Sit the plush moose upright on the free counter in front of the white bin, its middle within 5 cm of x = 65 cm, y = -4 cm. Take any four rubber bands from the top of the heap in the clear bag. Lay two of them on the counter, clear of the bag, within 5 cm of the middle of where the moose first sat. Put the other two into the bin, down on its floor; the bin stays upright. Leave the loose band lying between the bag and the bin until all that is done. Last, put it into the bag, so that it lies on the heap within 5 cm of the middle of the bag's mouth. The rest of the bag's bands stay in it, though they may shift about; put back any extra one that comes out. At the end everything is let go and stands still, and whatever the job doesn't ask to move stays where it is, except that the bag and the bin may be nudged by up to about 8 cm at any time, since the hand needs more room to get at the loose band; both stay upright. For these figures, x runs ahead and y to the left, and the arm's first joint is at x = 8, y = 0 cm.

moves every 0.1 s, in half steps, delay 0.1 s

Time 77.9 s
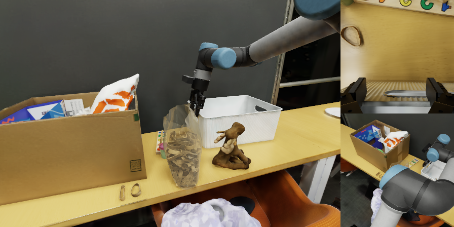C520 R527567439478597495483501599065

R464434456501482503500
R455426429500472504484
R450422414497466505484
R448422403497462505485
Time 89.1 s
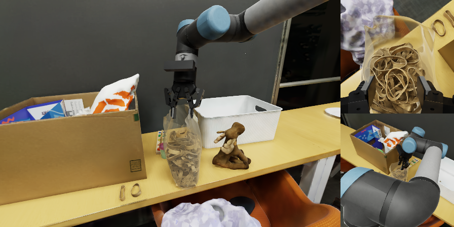C520 R510547381488593464407502537046

R503364514500500500539
R506364513500500500539
R506412509502500501537
R506462506502500501524
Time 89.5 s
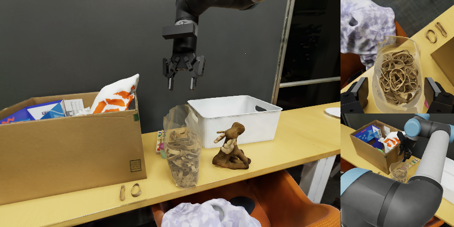C520 R510524383488592464407502537067

R502494504502500501511
R502494504
R502496504
R503496502
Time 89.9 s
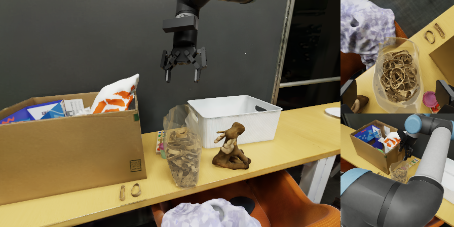C520 R510522383488593464407502537085

R502496501
hold
hold
hold
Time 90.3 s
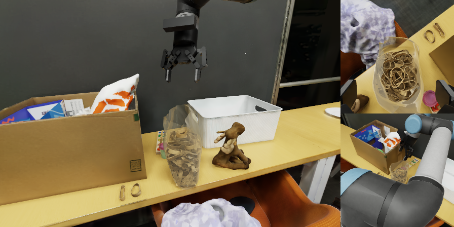C520 R510522384488593464407502537085

hold
hold
hold
hold
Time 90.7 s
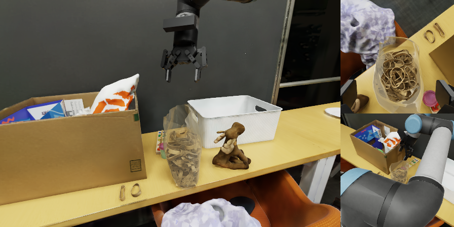C520 R510522384488593465407502537085

hold
hold
hold
hold
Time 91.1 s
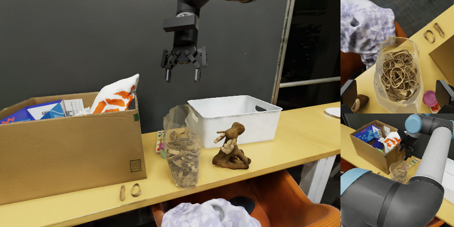C520 R510522384488593465407502537085

done
